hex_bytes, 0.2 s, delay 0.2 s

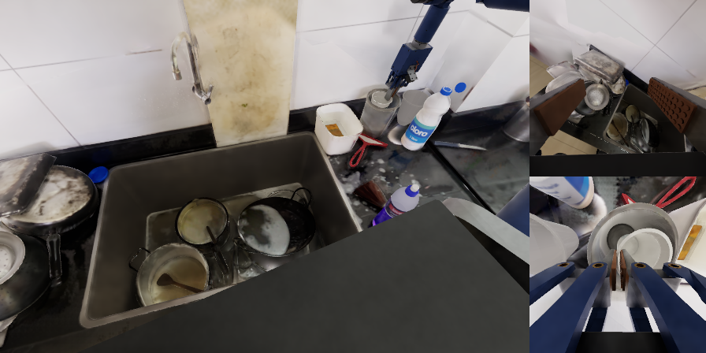R 442 568 758, -7 100 2, -94 -6 -32, 4. L -620 247 82, -28 60 75, 71 -40 59, 75. Base. Head -21 55. Camera 730, -1 81 58, 100 1 0

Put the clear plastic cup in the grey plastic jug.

8017FD84D800800800FFF800800800800800800000800800800800800
